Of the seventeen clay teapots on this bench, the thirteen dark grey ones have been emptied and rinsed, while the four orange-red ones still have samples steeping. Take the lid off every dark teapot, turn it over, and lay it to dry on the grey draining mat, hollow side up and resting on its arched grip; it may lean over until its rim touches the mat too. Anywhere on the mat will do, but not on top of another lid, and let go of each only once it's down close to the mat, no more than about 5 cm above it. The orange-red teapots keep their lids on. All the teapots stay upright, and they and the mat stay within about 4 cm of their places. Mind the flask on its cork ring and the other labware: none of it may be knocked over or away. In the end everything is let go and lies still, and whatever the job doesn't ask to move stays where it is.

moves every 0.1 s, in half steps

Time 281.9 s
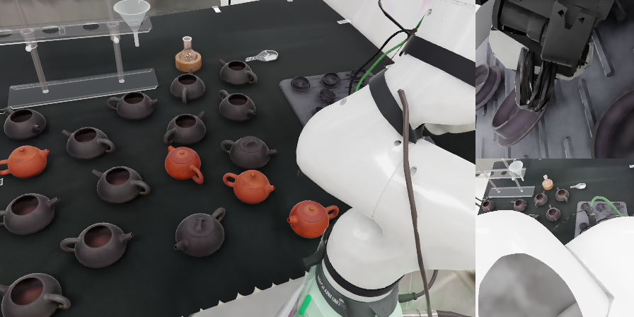C546 R602673461498560580600500502067e579532371

R496478498
R485450491
R474424484
R452406467492498499500
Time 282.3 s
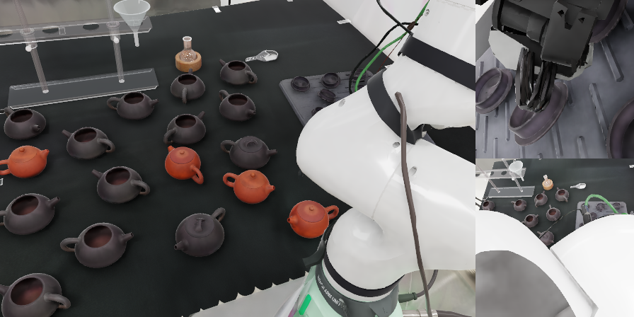C546 R601668460498561579600501502067e575529368

R435396454484498500500
R422402442474498499500
R415412438468498497500
R415428438465498495500
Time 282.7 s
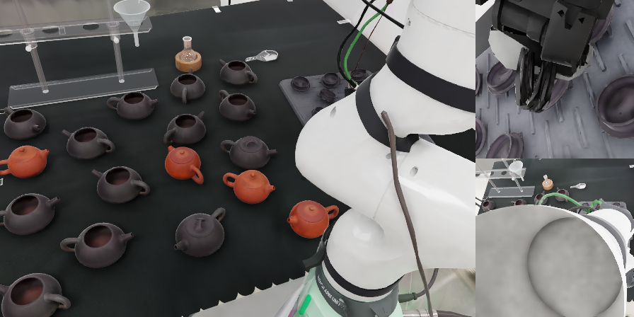C546 R591655453496571570600502503067e562519356

R420442440465500495500
R424456441465500495500
R428464443465500495500
R426468443464500498500
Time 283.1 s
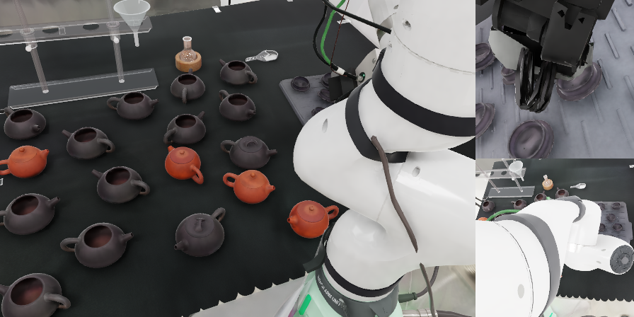C546 R580649445498583555600500502067e549514343

R420468444462500500500
R412468441458500502500
R405468437454500501500
R396468430448500501500
